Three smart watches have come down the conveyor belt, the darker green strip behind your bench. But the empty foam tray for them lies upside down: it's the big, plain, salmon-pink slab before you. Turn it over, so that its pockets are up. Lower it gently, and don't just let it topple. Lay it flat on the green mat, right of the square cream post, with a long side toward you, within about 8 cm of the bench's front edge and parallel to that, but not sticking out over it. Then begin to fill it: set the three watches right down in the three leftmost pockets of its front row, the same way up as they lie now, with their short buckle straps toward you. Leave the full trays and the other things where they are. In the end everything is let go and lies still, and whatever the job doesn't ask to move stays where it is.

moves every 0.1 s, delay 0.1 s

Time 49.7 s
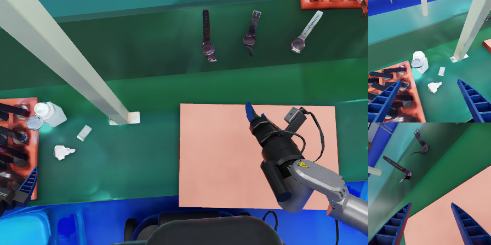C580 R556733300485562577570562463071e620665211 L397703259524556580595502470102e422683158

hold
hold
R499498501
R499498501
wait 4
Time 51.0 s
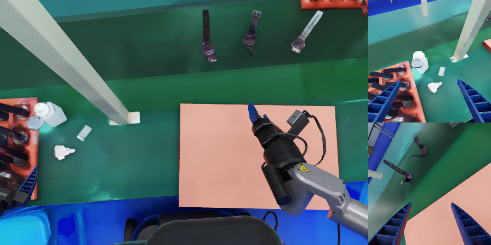C580 R560733300489561579567563461071e620665208 L397703259524556580595502470102e422683158

R526514489501509500500e499501485
R529515485501511500500e499501483
R531514483502512500500e498500482
R531515478503511501500e498499479
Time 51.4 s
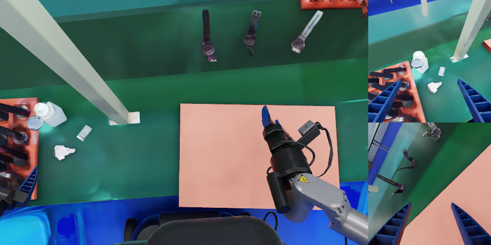C580 R572737296500557582559566454071e620665202 L397703259524556580595502470102e422683158

R531514474503511501500e498498477
R530514470503510501500e497497476
R528512468504509502500e496496476
R525511464504508502500e496495475
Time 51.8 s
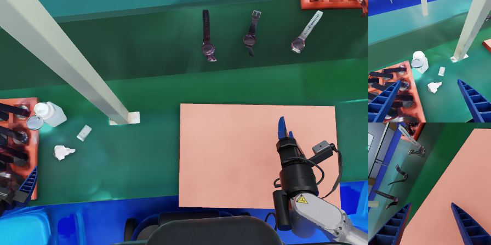C580 R584741286510551586550572452071e620664193 L397703259524556580595502470102e422683158

R520508461504507502500e495494475
R515507459504506503500e494493474
R511505458504504504500e494491474
R506504456504502505500e494489475
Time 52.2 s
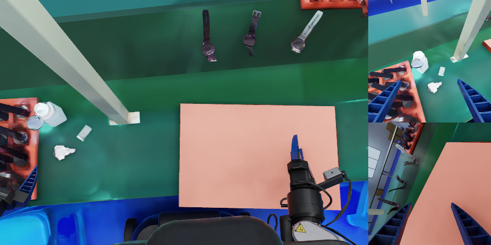C580 R590741272514544589542579455071e618660183 L397703259524556580595502470102e422683158

R501503455503500506500e493488476
R495502454502499507500e493487476
R492501455501499508500e493487478
R488501455500498509500e493486479
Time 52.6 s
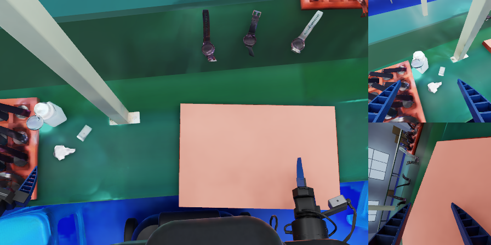C580 R589740255508540591533586460071e616655173 L397703259524556580595502470102e422683158

R485499456499497509500e493486481
R483499456498496509500e493486483
R482498459498496509500e493487484
R483499462498497508500e493488486
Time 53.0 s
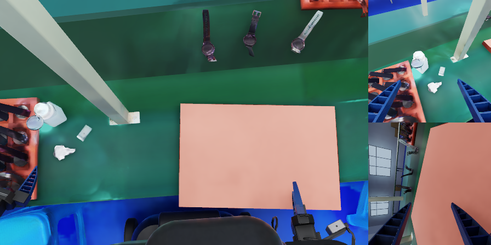C580 R582738238496541591523589461071e614650166 L397703259524556580595502470102e422683158

R483498466497497508500e494490488
R484498470497497507500e495490491
R488498476497498506500e496492493
R491499482498499504500e497494494
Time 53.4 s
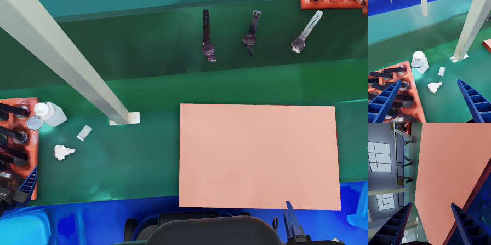C580 R575737227487543589514590459071e612646162 L397703259524556580595502470102e422683158

R495500489499499502500e498497496
R498501494e499499498
R500501498
hold
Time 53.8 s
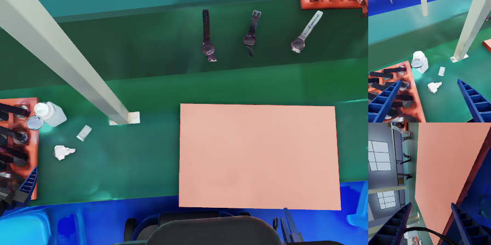C580 R574737224486543589513590458071e611645161 L397703259524556580595502470102e422683158

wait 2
R500507499
R500513499
R500515500
R500515500e503516509
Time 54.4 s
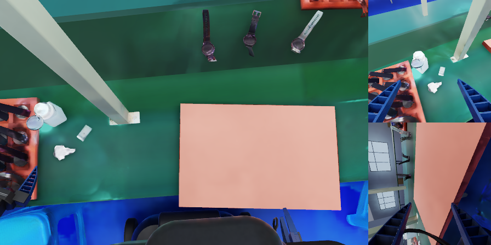C580 R574741224486544589513590458071e610649162 L397703259524556580595502470102e422683158

R499515500e504516511
R498515500
R500510500
R500510500
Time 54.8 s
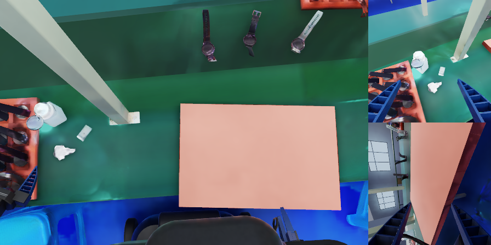C580 R574746224486544589513590458071e610654164 L397703259524556580595502470102e422683158

R500513500e501514509
R499515500e501516511
R498515501
R499515500
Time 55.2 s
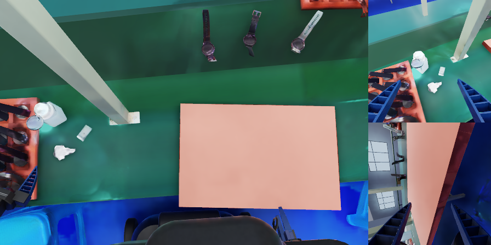C580 R574751224486544589513590458071e609659167 L397703259524556580595502470102e422683158

R500515500
R500510500e501510509
R499507505e504509512
R498508510
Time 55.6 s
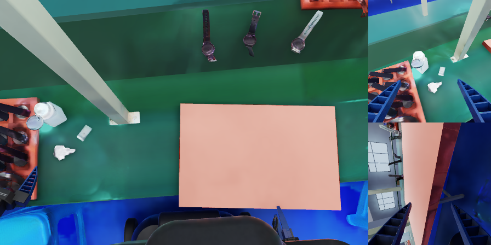C580 R574756224487544589513590458071e608664168 L397703259524556580595502470102e422683158

R499508512
R499509512
R499506508
R499503510
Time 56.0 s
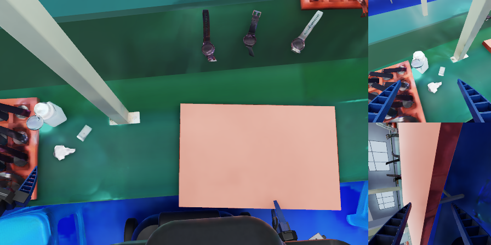C580 R573759229486543589513590458071e608667172 L397703259524556580595502470102e422683158

R500503512e506504513
R499501514e507504514
R496500513500499501494
R497501514500500501494
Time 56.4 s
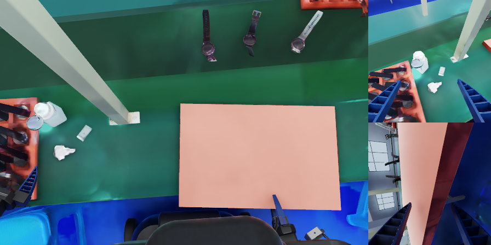C580 R573760233486544589513590458068e609668175 L397703259524556580595502470102e422683158

R499501513
R499501514
R499501515
R499501514
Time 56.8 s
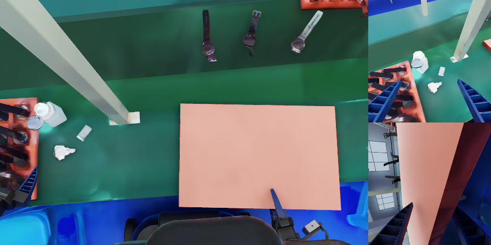C580 R572761238486544589513590458065e610669177 L397703259524556580595502470102e422683158

R500500507500500500460e504502508
R500500502500500500460e503501507
R499499501500499500460
R500501499499500500460
